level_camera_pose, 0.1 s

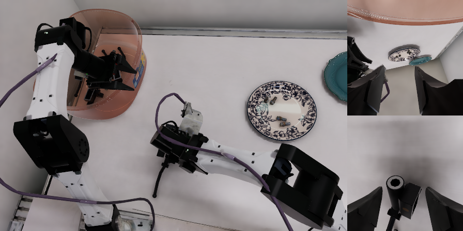R -138 833 261, -25 82 51, 90 40 -19, 65. L -244 664 433, 38 92 11, 19 -20 96, 45. Camera 876, -15 90 42, 99 16 0
R466708315475582551590540481065 L439666358538592511519480596045

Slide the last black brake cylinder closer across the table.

R466708315475582551590540481060
